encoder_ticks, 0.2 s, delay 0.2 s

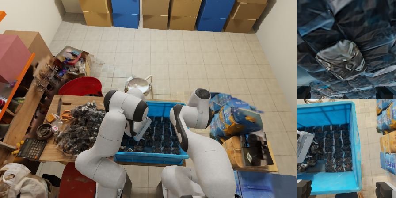R joints -1 -39 -1 -160 1 120 46, 323 -217 479, 0 2 -100, -5 -100 -2, 78. L joints -18 45 0 -130 -79 142 40, 363 23 83, -24 -56 -79, 90 -43 3, 78. Camera -123 -11 1382, 53 3 -85, 11 -99 3
2040,1601,2037,232,2056,3413,2571,78,1841,2563,2043,570,1150,3661,2500,78

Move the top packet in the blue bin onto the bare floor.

2040,1601,2037,232,2056,3413,2571,78,1707,2585,2126,637,1554,3621,2513,78
